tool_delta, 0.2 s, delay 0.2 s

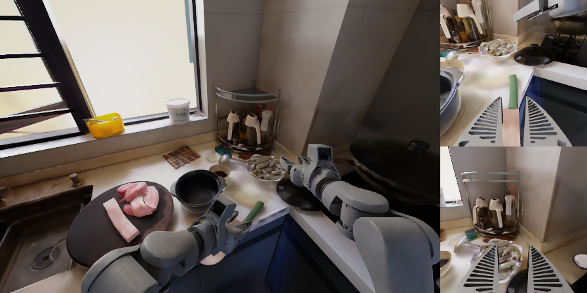R 263 404 524, 0 34 94, 100 0 0, 59. L 72 519 352, 53 57 62, 76 0 -65, 45. Base. Camera 582, 0 55 83, 100 0 0

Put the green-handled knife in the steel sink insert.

R500500500500500500499 L493502529500499499499 B500500500
